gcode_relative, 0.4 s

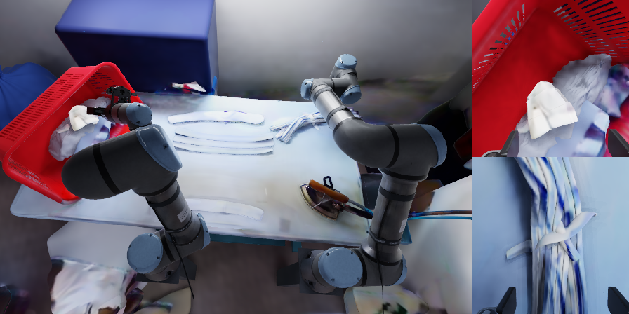R 737 -368 63, 0 0 -100, 96 27 0, 87. L 525 609 222, 36 77 -52, 41 -63 -66, 87. Camera -90 32 1072, 47 1 -88, 6 -100 2

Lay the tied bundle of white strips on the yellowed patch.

T1 G91 G1 X-0.4 Y0.0 Z-25.6 A0.0 B0.0 C0.0 S87.5
T2 G91 G1 X0.0 Y0.0 Z0.0 A0.0 B0.0 C0.0 S87.1
